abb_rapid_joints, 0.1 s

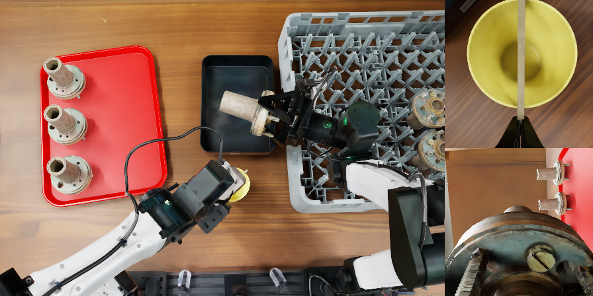R joints 5 95 32 62 -64 89, 335 -60 212, 33 94 -1, -4 0 -100, 93. L joints -47 73 40 -34 0 0, 181 42 93, 26 -30 -92, -75 -66 0, 4. Camera 42 30 909, 30 -1 -95, -3 -100 0
T_ROB_R: MoveAbsJ [5.4,95.4,32.1,61.5,-64.1,89.4], vmax, fine, tool0;
T_ROB_R: g_MoveTo 93.2;
T_ROB_L: MoveAbsJ [-46.9,72.6,39.7,-33.6,0.0,0.3], vmax, fine, tool0;
T_ROB_L: g_MoveTo 3.7;

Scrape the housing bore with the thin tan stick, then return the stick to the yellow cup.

T_ROB_R: g_MoveTo 52.5;
T_ROB_L: MoveAbsJ [-47.0,72.4,40.1,-33.7,0.0,0.2], vmax, fine, tool0;
T_ROB_L: g_MoveTo 0.0;
